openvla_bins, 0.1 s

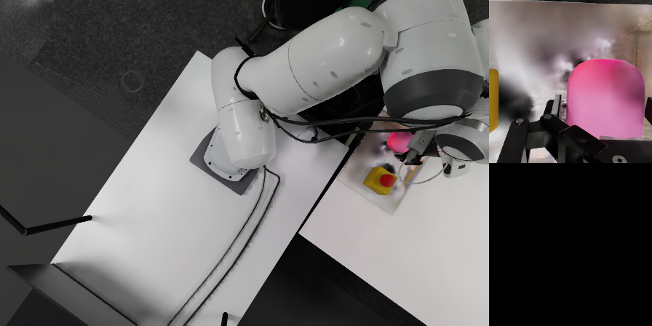R 526 -65 957, -23 -9 97, 57 -82 6, 88. Camera 954, 0 -7 -100

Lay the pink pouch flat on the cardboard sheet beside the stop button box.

127 128 128 129 127 128 255
